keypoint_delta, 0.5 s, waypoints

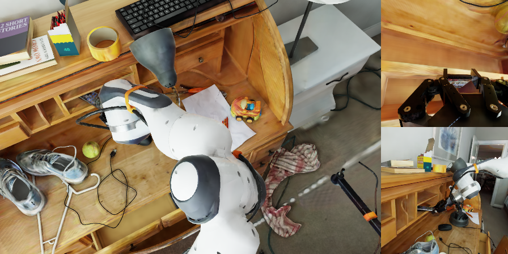R -299 1010 639, -67 58 46, -56 -1 -83, 50. Camera 1311, 0 87 49, 100 0 0

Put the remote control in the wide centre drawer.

R500498499480501468525502535
